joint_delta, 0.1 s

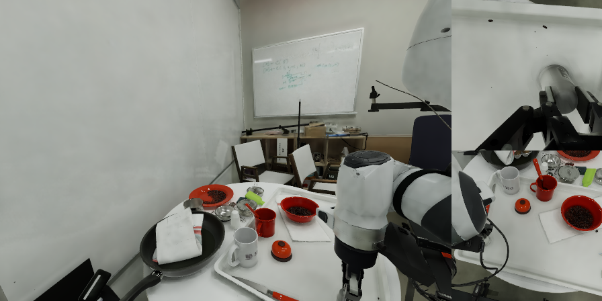R joints 4 19 12 -153 -25 171 36, 371 144 73, 0 0 -100, -5 100 0, 29. Camera 406 559 528, 55 -80 -25, -83 -55 -7

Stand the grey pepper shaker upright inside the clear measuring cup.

R483484520495515488486471
